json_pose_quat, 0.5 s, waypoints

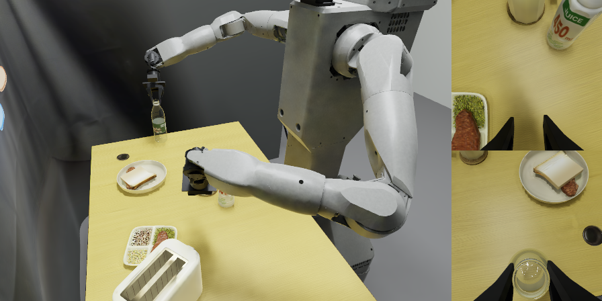R 563 -491 243, 11 63 -77, 98 -18 0, 30. L 521 137 203, -16 -44 -88, -94 34 0, 26. Camera 691 841 854, -28 -78 -56, -94 34 0
{"right": {"position": [0.563, -0.491, 0.243], "rotation": [0.220, -0.721, -0.603, -0.262], "gripper": 0.030}, "left": {"position": [0.521, 0.137, 0.203], "rotation": [0.197, 0.558, -0.794, 0.139], "gripper": 0.026}}

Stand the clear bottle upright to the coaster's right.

{"right": {"position": [0.487, -0.308, 0.244], "rotation": [0.219, -0.720, -0.603, -0.265], "gripper": 0.025}, "left": {"position": [0.518, 0.136, 0.201], "rotation": [0.192, 0.564, -0.792, 0.138], "gripper": 0.027}}
